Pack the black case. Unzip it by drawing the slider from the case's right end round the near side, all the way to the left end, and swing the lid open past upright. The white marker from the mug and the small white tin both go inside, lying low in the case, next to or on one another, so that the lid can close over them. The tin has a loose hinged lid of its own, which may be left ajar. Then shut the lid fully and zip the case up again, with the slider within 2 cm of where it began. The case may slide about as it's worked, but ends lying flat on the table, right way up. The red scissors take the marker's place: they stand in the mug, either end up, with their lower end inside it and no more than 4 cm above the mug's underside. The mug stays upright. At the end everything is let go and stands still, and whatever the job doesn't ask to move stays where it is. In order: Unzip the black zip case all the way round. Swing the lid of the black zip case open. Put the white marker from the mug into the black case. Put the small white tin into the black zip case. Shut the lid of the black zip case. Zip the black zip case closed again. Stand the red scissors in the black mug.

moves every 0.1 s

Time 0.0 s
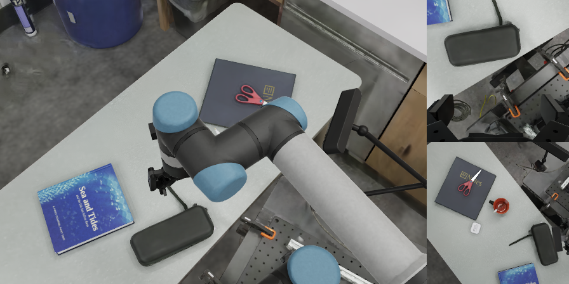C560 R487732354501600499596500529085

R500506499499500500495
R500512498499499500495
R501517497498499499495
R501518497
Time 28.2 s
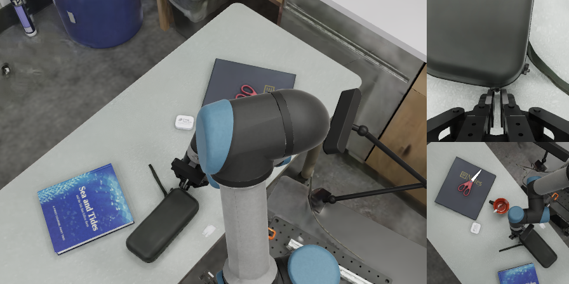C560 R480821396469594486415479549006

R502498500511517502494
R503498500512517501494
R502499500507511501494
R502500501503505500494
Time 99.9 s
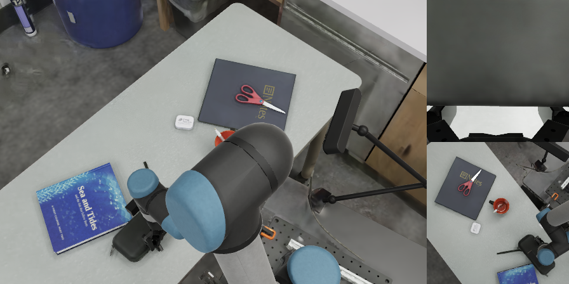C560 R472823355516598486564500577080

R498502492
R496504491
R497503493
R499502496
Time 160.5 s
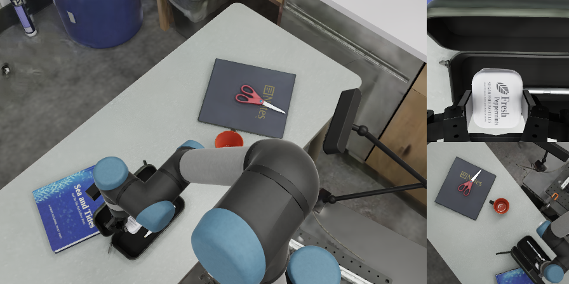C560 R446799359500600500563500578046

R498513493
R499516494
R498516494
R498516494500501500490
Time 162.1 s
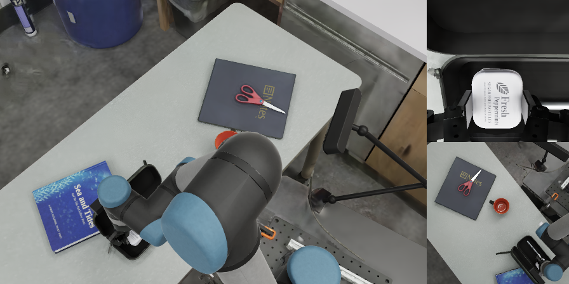C560 R445816356500600500565500576046

R500506499
R500505500
R500504500
R500505499
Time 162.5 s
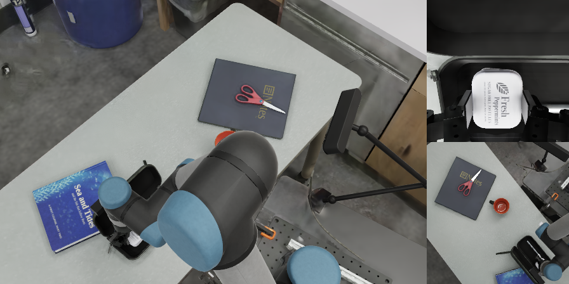C560 R445818356500600500564500576046

R500504499
R500503499
R500503500
R500503500
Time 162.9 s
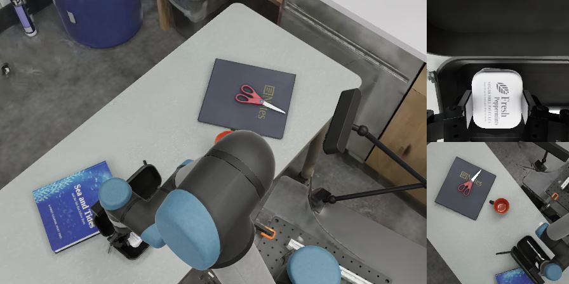C560 R445819356500600500564500576046

R500503500
R500503500
R500503500
R500503499
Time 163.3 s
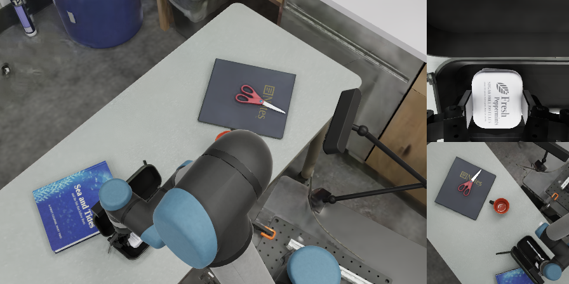C560 R445820356500600500564500576046

R501503499
R501503500
R500503500
R500503500
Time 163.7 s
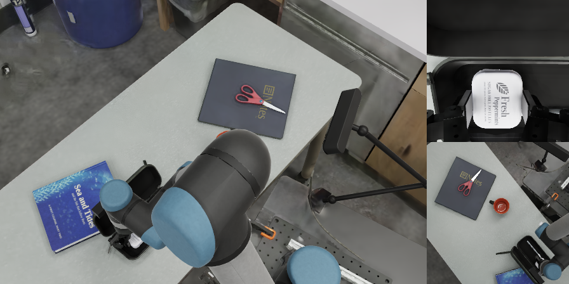C560 R446821356500600500564500576046

hold
hold
hold
R500500500500500500514
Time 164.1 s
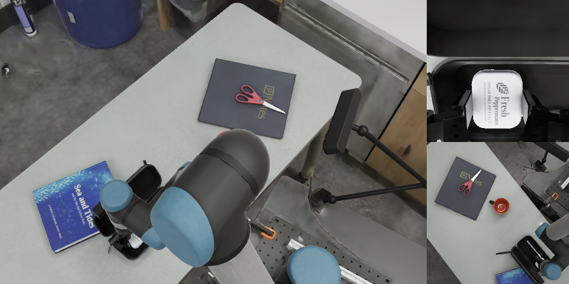C560 R446821356500600500564500576046

R500500500500500500514
R500500500500500500514
R500500500500500500509
hold
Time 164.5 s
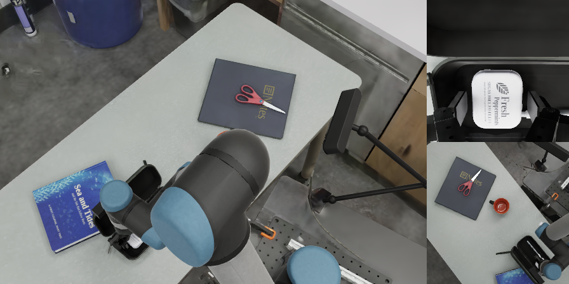C560 R446821356500600500564500576060

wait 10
R500494500
R500488500
R500483500
R500482500
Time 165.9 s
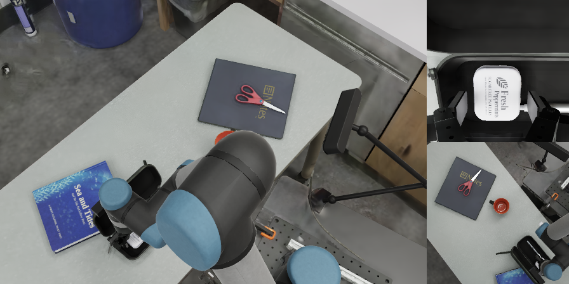C560 R446818356500600500564500576060

R499481500
R499483501
R499484502500500500460
R499483503500500500460
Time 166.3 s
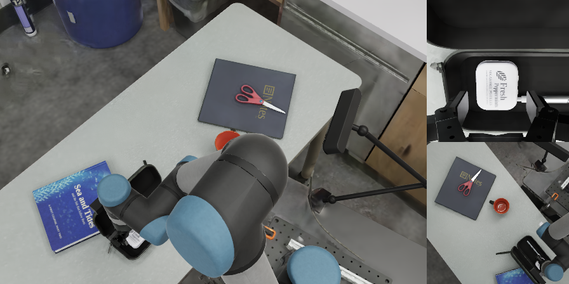C560 R446813356501600500564500576051

R499481504500500501460
R499480505501500501475
R499481505501500501490
R499481505
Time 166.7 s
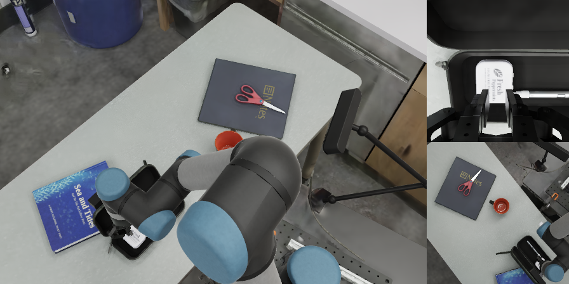C560 R446807357500600500564500576018

R499481504
R499483504
R499486508
R499488512
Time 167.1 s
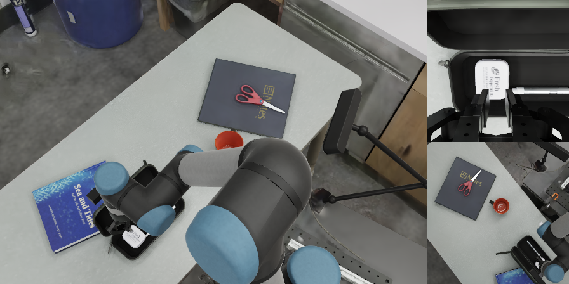C560 R446802359500600500564500576018

R499487515
R499487514
R498487515
R498487515
